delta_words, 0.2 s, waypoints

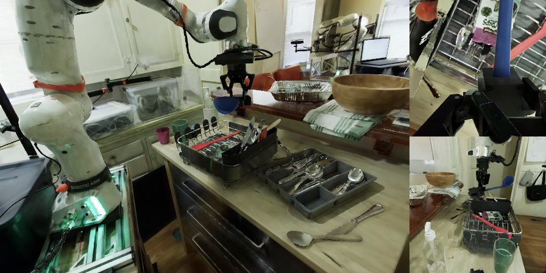R 115 228 828, -1 100 0, -94 -1 35, 46. Camera 515, -4 43 90, 99 10 0

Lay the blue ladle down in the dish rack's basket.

R left 56 down 27 away 50 tipnear 2 ccw 2 close 40
